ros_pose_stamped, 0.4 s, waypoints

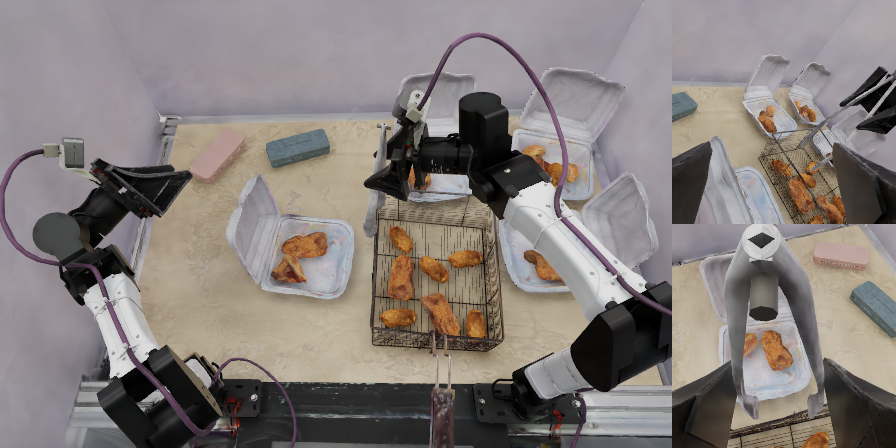R 327 -17 336, 24 94 -23, 96 -26 -4, 61. L 292 317 377, 80 -59 13, -54 -62 57, 87. Camera -157 3 986, 50 6 -87, 3 -100 -5
right_pose: {position: {x: 0.3270, y: -0.0165, z: 0.3363}, orientation: {x: -0.631, y: -0.468, z: -0.481, w: 0.389}}
right_gripper: {position: 0.0613}
left_pose: {position: {x: 0.2918, y: 0.3165, z: 0.3765}, orientation: {x: 0.661, y: -0.008, z: 0.610, w: 0.437}}
left_gripper: {position: 0.0867}

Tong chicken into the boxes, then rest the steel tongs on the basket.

right_pose: {position: {x: 0.3257, y: -0.0936, z: 0.3351}, orientation: {x: -0.709, y: -0.401, z: -0.495, w: 0.301}}
right_gripper: {position: 0.0579}
left_pose: {position: {x: 0.2924, y: 0.3171, z: 0.3757}, orientation: {x: 0.661, y: -0.005, z: 0.610, w: 0.437}}
left_gripper: {position: 0.0880}
